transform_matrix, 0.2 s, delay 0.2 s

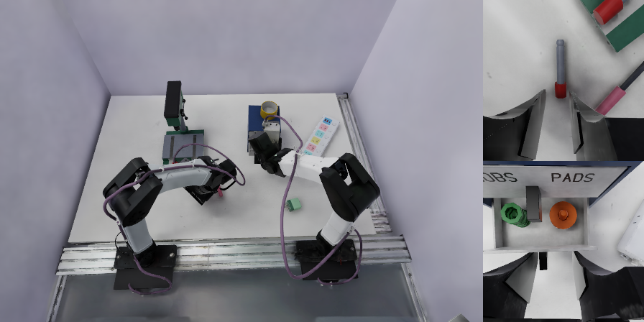R 357 -127 77, 76 -9 -65, -8 -100 4, 46. L 212 126 34, 30 40 -87, 76 -64 -3, 33. Camera -184 -2 954, 51 -2 -86, -3 -100 1
right matrix: 0.648 -0.079 0.758 0.357 -0.020 -0.996 -0.087 -0.127 0.762 0.042 -0.647 0.077; gripper: 0.046
left matrix: 0.572 0.765 0.297 0.212 0.654 -0.643 0.399 0.126 0.496 -0.034 -0.868 0.034; gripper: 0.033

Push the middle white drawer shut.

right matrix: 0.614 -0.053 0.788 0.406 -0.033 -0.999 -0.041 -0.118 0.789 -0.001 -0.615 0.090
left matrix: 0.667 0.626 0.404 0.207 0.538 -0.780 0.320 0.174 0.515 0.003 -0.857 0.085; gripper: 0.034
